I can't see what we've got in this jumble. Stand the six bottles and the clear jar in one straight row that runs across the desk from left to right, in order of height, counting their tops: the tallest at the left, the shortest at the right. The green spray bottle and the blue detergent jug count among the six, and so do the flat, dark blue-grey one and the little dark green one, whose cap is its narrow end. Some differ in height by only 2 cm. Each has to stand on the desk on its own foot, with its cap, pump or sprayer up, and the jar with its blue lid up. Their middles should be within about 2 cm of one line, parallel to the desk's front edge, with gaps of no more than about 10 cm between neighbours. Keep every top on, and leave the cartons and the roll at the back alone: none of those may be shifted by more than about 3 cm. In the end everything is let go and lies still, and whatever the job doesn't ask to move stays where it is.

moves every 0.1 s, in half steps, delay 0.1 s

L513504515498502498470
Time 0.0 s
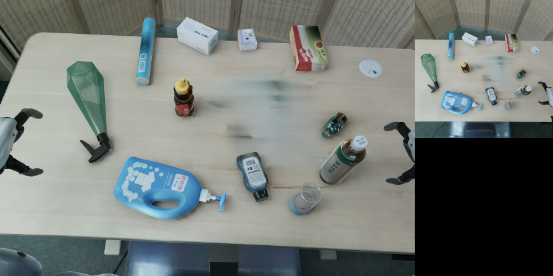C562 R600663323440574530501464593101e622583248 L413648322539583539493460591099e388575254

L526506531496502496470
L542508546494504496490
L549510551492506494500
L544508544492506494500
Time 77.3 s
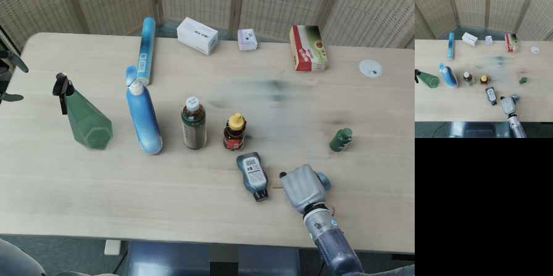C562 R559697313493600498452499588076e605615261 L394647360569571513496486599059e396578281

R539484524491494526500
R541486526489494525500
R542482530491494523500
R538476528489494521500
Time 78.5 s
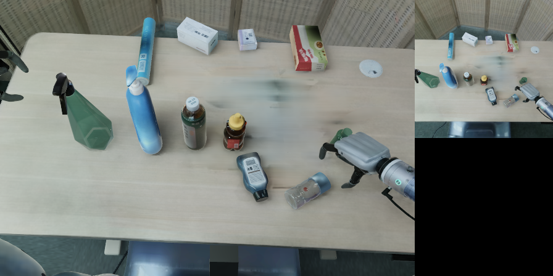C562 R578688324446579472452498588076e615584271 L394647360569571513496486599059e396578281

R514500507492498508500
R506500504496498506500
R502506502496498504500
R498512500496498506500
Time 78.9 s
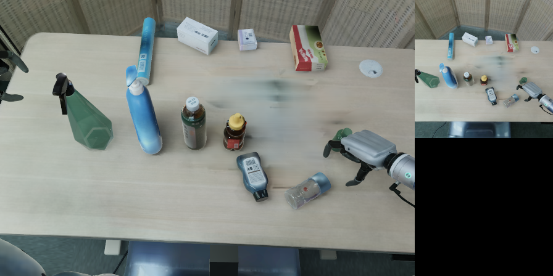C562 R581688325441574468453499588076e613585273 L394647360569571513496486599059e396578281

R500514500496498506500
R500512498496498504500
R500508498
R496502500
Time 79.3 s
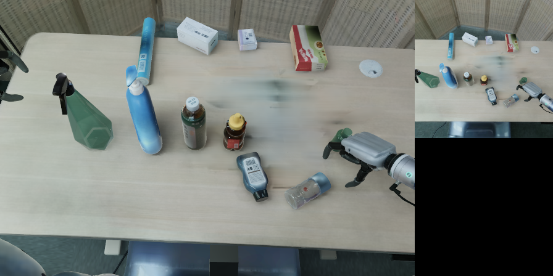C562 R581690325438571466452500588076e612588274 L394647360569571513496486599059e396578281

hold
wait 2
R486522495
R477542489
R483534489
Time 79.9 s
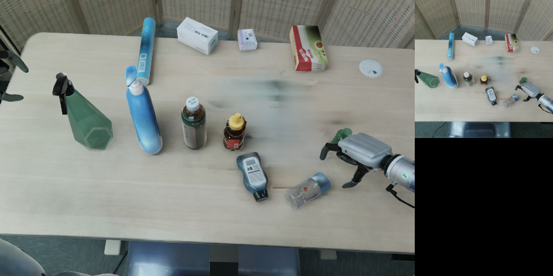C562 R579693324439571466451500587076e612590274 L394647360569571513496486599059e396578281

R490528493
R490528497500500500500
R488526493
R492520494
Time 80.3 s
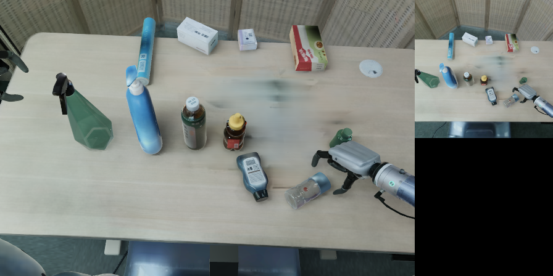C562 R576699323438571465451500587076e610596274 L394647360569571513496486599059e396578281

R494518494
R496516496
R498512496
R496512496500498500500
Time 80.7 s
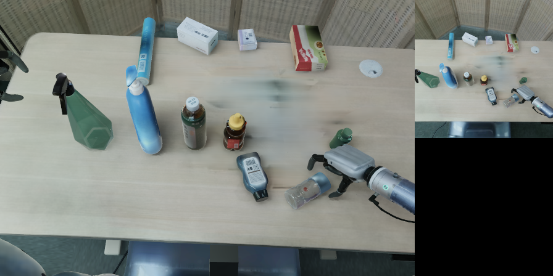C562 R574703322438571465451500587077e609599273 L394647360569571513496486599059e396578281

R496512498
R496512496
R498508496
R500504496
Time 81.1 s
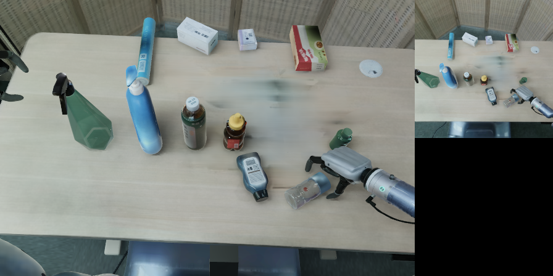C562 R573705322439571465450500587077e608601273 L394647360569571513496486599059e396578281

hold
hold
hold
R500500498500500500460
R500500498500500500460
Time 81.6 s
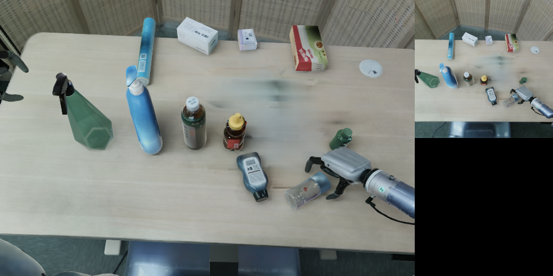C562 R573705322439571465450500587068e608602273 L394647360569571513496486599059e396578281

R500500500500500500460
R502500500500500500460
R502500500500500500460
R500500500500500500460
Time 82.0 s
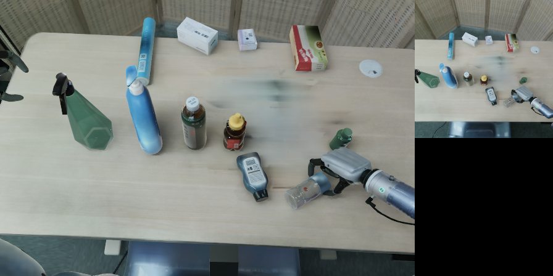C562 R573705321439571465450500587048e608601273 L394647360569571513496486599059e396578281

R500482500
R500464500
R502444508
R500436508
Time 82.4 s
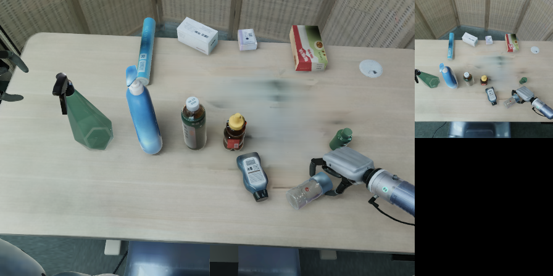C562 R573700320439570464450501587048e610597273 L394647360569571513496486599059e396578281

R500460508
R500486506
hold
R500498504
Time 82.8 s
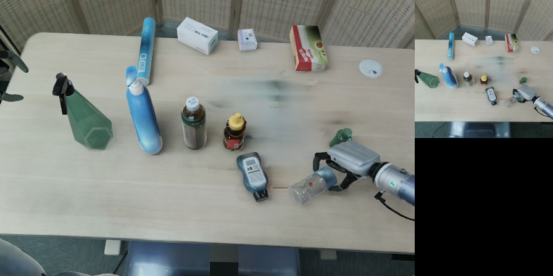C562 R574694321439570464450500587048e612590274 L394647360569571513496486599059e396578281

R500498504
R500498504
R498498504
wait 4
R500492500506500496490
R500484502510498491490
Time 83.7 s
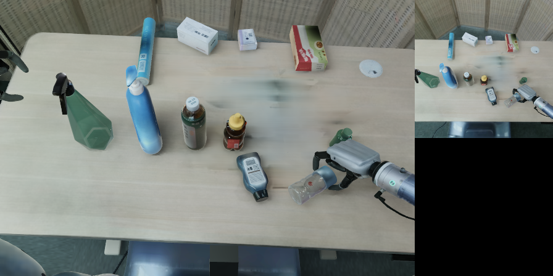C562 R573694322440572465450500586048e612590274 L394647360569571513496486599060e396578281

R500484502513496487490
R500488506519494481490
R495492512521494479490
R493492520523494479490
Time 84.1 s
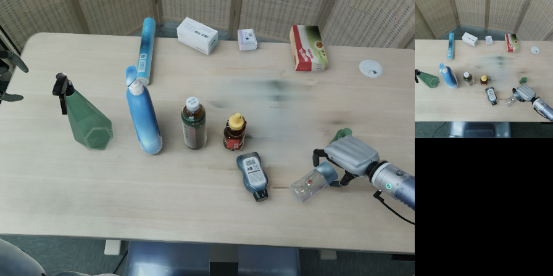C562 R573691323451583472445495583048e614588272 L394647360569571513496486599060e396578281

R492492528525494481490
R488494533527492481490
R488490537527492479490
R488486537525494479490
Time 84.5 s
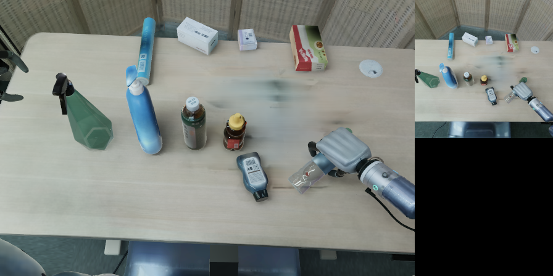C562 R572689330469594488438490578048e614591270 L394647360569571513496486599060e396578281

R490484537525494479490
R492484534525494479490
R494486532525494479490
R496486530525492477490
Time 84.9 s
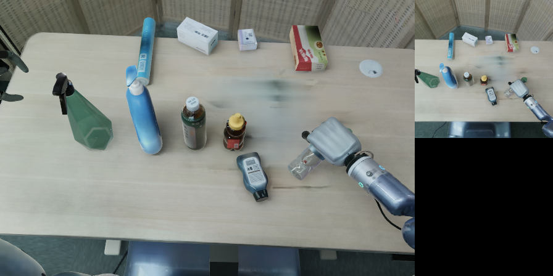C562 R571685338487599506431487571048e612595270 L394647360569571513496486599060e396578281

R497488528525492477490
R495488526525494477490
R493492522525494475490
R495494520523492475490
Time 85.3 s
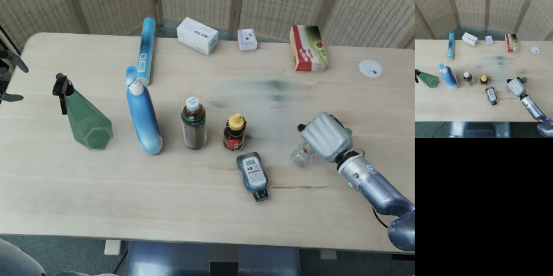C562 R570683345505597524425488565048e610600270 L394647360569571513496486599060e396578281

R497496518523492475490
R497498518525492475490
R495502514525492475490
R497502512525492475490
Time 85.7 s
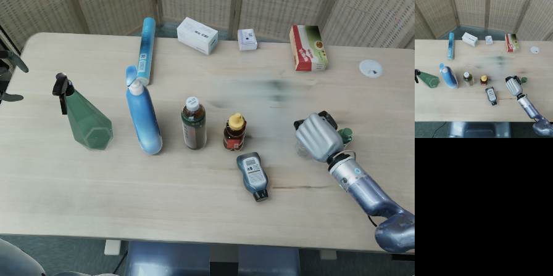C562 R570681350522588542419492559048e606607270 L394647360569571513496486599060e396578281

R495506510523492475490
R495510510523492473490
R494516506515494483490
R496518500508496494490
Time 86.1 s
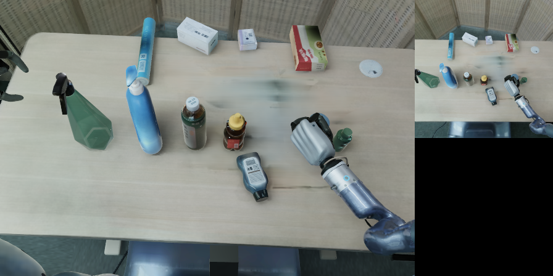C562 R570683353535575557416499553048e601615270 L394647360569571513496486599060e396578281

R498514498506496496490
R498514498504498496490
R498510498
R496510496
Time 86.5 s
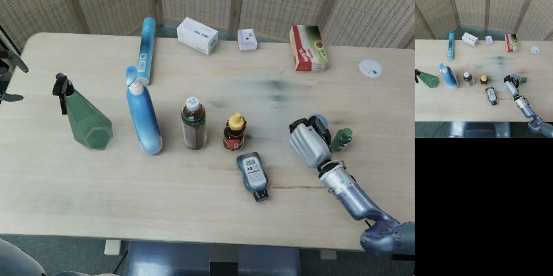C562 R570685353536571560415500552048e597619269 L394647360569571513496486599060e396578281

R498512496
R498512496
R498508496
R498504496
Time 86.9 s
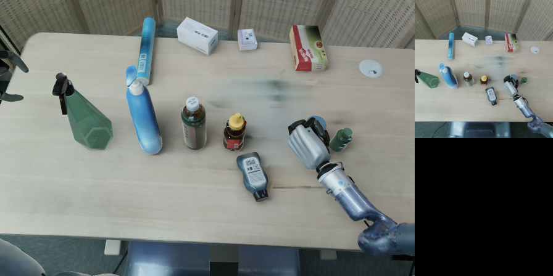C562 R570687353537571560415500552048e595621269 L394647360569571513496486599060e396578281

R500502496
R500502496
R500502496
hold
hold
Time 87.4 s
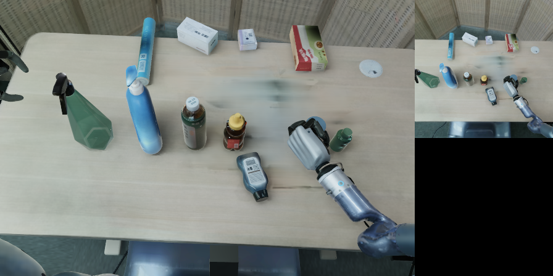C562 R570687353536571560415500552048e595621269 L394647360569571513496486599060e396578281

hold
R500500500500500500539
R500500500500500500539
R500500500500500500527
R500502500500500498507
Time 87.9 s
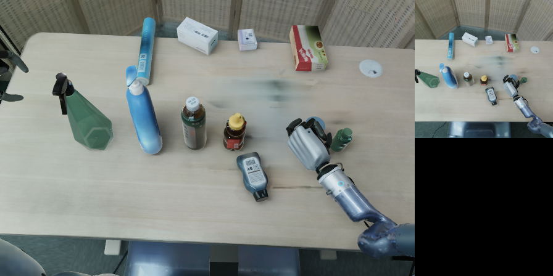C562 R570687353536571560415500552073e595621269 L394647360569571513496486599060e396578281

hold
hold
hold
R494492492
R489482485
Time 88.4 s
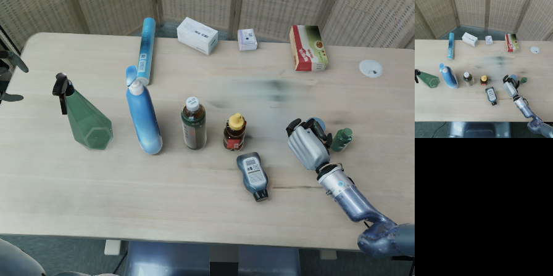C562 R569687352537571561414500552074e596620269 L394647360569571513496486599060e396578281

R484476467498494502500
R479474451498490500500
R486482463500492500500
R482500463496486500500
